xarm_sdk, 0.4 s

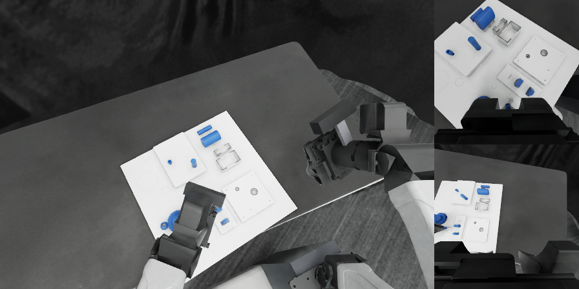R 239 -316 173, 54 11 -83, 18 -98 -1, 60. L 249 3 31, 36 -36 -86, -71 -71 0, 10. Camera 147 0 762, 38 -18 -91, -43 -90 0
right.set_servo_cartesian([238.8, -316.0, 173.4, -179.3, -33.7, 10.2])
right.set_gripper_position(684)
left.set_servo_cartesian([248.6, 2.7, 30.7, -179.9, -30.3, -45.1])
left.set_gripper_position(114)

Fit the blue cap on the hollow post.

right.set_servo_cartesian([238.8, -315.9, 173.4, -179.3, -33.7, 10.2])
right.set_gripper_position(683)
left.set_servo_cartesian([249.4, -7.1, 46.4, -179.7, -34.0, -46.7])
left.set_gripper_position(0)
